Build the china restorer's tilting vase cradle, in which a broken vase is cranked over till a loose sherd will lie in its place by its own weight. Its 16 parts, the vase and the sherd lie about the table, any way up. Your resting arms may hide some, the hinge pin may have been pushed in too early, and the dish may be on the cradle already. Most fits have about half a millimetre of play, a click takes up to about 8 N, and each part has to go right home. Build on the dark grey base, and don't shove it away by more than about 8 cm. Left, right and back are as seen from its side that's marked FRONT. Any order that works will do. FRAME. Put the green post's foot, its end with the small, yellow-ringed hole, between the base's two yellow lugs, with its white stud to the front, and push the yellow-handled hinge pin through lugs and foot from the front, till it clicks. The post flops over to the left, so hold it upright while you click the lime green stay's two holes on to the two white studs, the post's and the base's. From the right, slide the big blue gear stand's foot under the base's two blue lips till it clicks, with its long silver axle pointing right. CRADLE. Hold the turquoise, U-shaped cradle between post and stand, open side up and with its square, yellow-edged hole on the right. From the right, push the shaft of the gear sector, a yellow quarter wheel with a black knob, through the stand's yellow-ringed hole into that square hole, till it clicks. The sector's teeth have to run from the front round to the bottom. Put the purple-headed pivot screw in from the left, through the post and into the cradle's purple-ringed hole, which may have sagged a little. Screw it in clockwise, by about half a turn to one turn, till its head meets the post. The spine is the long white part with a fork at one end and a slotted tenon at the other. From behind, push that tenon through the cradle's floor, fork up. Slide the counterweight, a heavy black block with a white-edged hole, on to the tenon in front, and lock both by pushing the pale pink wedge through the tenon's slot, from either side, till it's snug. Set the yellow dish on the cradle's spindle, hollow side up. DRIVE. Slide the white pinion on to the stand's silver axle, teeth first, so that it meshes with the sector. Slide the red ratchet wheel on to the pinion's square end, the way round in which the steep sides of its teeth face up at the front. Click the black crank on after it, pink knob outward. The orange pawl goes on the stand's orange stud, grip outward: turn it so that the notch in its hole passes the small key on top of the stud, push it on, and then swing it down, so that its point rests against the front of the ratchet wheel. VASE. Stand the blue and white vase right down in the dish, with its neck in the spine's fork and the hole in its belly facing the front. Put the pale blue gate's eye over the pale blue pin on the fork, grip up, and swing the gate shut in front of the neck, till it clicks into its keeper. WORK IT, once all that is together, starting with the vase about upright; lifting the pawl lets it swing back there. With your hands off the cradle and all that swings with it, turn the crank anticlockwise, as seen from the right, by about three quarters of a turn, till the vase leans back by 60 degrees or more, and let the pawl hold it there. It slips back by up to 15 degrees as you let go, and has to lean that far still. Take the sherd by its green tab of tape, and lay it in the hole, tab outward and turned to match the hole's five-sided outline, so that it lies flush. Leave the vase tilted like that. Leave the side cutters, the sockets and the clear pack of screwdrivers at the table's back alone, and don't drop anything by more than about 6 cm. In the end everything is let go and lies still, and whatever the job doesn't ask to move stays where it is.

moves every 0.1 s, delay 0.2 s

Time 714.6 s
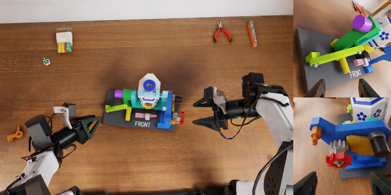C569 R541690309413548504514517598060 L461703310572533561563432463038

R500508492
R500505494
R500502497
hold
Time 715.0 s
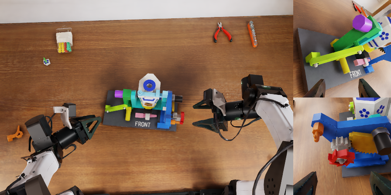C569 R541691307413549503514517598060 L461703310572533561563432463038

hold
hold
hold
hold
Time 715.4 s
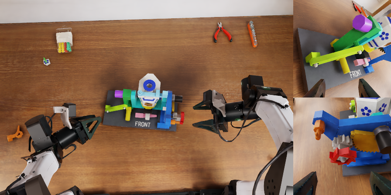C569 R541692307413550503513517598060 L461703310572533561563432463038

R494503499
R488506499500499500500
R485507498
R484506497495500501500
R487505497495501501500
R488504497495501501500
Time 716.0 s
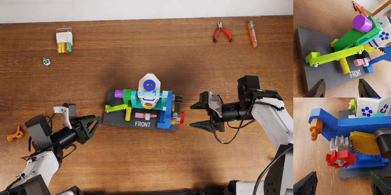C569 R538694308414550504512512599060 L461703310572533561563432463038

R489503497495501501500
R489503498495501501500
R490503498495501501500
R490503498496501501500
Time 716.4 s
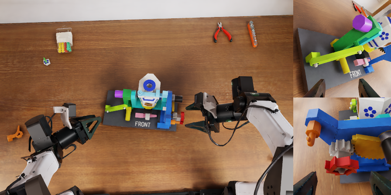C569 R535696307414550504512513598060 L461703310572533561563432463038

R491503497496501501500
R492502497496500501500
R495501497496500501500
R496500498497500500500
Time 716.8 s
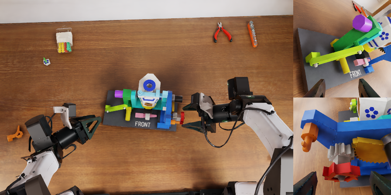C569 R533697307414550504513513598060 L461703310572533561563432463038

R497500499
R497500499
R497500499
R498500499
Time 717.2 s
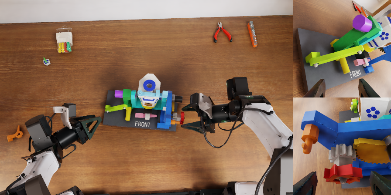C569 R532697307414550504513515598060 L461703310572533561563432463038

hold
hold
hold
R499500501500500500464
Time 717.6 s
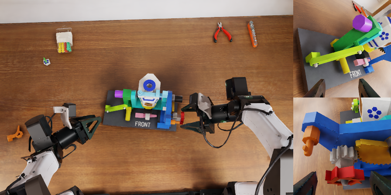C569 R532697307413550503513516598060 L461703310572533561563432463038

R500500501500500500464
R500500501500500500483
R500500500500500501487
R500500500500500501487
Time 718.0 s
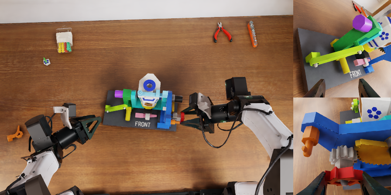C569 R532697307414550503513516598038 L461703310572533561563432463038

R500500500500500500487
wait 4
R496500500
R493500500
R491500500499499500490
R491501499
R494501500
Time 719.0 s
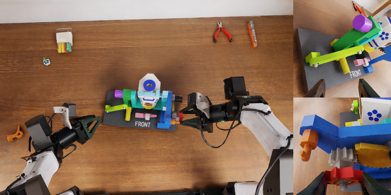C569 R530697307413550503512515598038 L461703310572533561563432463038

R494501499498499499490
R493501499
R493501500
R492498499499499501490
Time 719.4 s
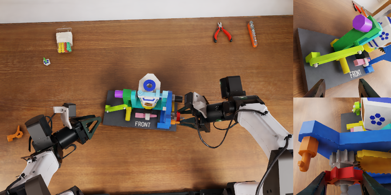C569 R528697307414550502511516598038 L461703310572533561563432463038

R492497498499498502490
R494497498
R495497498
R495497498
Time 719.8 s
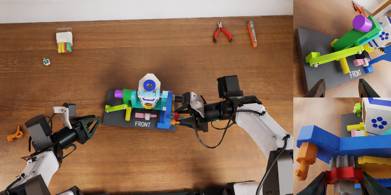C569 R527697307414550501510515598038 L461703310572533561563432463038

R495497498
R496497498
R496497498
R496497499
R496497499
R496497499
R497497499
R497497499
R498497499
R498497499
R498497500
R498498500
R498498499
R498498499
R499498499
R499498499
R498498499
R499498500
R499498499
R499498499500500502514
R499498500500500502510
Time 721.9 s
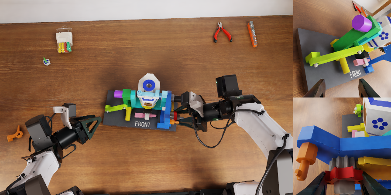C569 R526697308414550500510516598038 L461703310572533561563432463038

R499499499500500501506
R501500502
R501500502
R501500502
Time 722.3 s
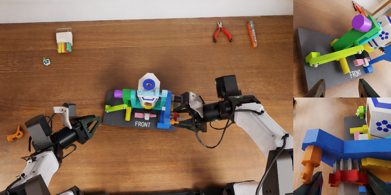C569 R525696307413549499509517598048 L461703310572533561563432463038

R504499502
R508498502
R510496502
R513495504
R515495504501502499500
R516496504
R516497504502502498500
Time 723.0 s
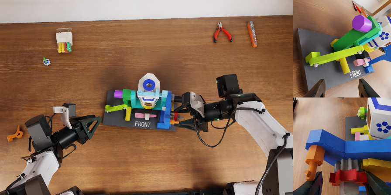C569 R526695306413548498507517598048 L461703310572533561563432463038

R517498505502502497500
R517499505502503496500
R515502506502503496500
R514505508503504495500
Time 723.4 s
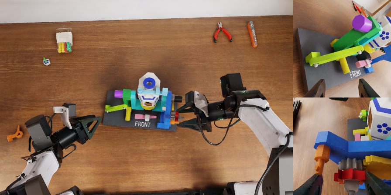C569 R528693306412547496505518598048 L461703310572533561563432463038

R514507508503504494500
R515508508503504493500
R515508507502504493500
R515509508503504493500
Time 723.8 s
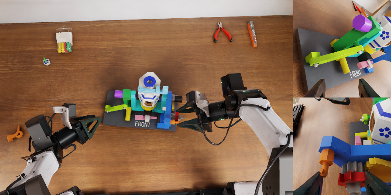C569 R528691305411544495504519598048 L461703310572533561563432463038

R513509507502503493500
R511508505502503493500
R509508505502502493500
R508508504502502493500
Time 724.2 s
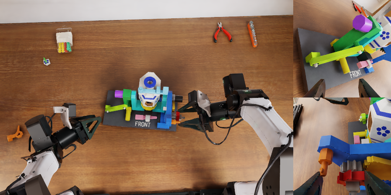C569 R529691306410544497506519598048 L461703310572533561563432463038

R507508504501501493500
R507508504501501494500
R506507504501501494500
R506507504501501494500
R506507504501501494500
R506507504501501494500
R506507504501501494500
R506507504501501494500
R506507504501501494500
R506507504501501494500
R506507504501501494500
R504505502501501496508
R502503501500500498508
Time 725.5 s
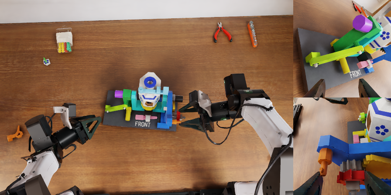C569 R530691306411545497506519598048 L461703310572533561563432463038

R500501499500500499514
R492494495499498504511
R491493495499497505505
R492493495499498505500
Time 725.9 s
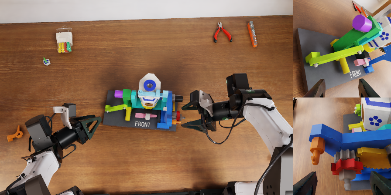C569 R532694307413550500509517598063 L461703310572533561563432463038

R494493495499498505500
R495493495499498505500
R498493495499497505500
R500493495499497505500
R501494496500497505500
